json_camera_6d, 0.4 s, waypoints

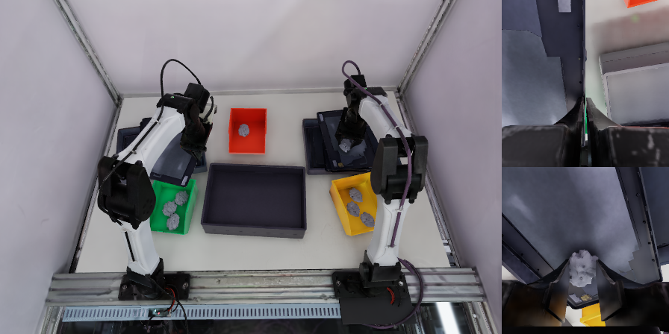R 321 -84 1054, 15 27 95, 93 30 -23, 32. L -163 -39 983, 7 30 95, 96 23 -14, 3. Camera 953, -3 -52 -85
{"right": {"position": [0.321, -0.084, 1.054], "rotation": [0.347, -0.915, 0.207, 0.926, 0.300, -0.227], "gripper": 0.032}, "left": {"position": [-0.163, -0.039, 0.983], "rotation": [0.258, -0.927, 0.274, 0.964, 0.227, -0.141], "gripper": 0.003}}

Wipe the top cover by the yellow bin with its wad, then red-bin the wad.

{"right": {"position": [0.327, -0.105, 1.024], "rotation": [0.344, -0.934, -0.101, 0.892, 0.358, -0.277], "gripper": 0.012}, "left": {"position": [-0.089, 0.031, 0.939], "rotation": [0.769, -0.636, 0.060, 0.595, 0.679, -0.429], "gripper": 0.000}}
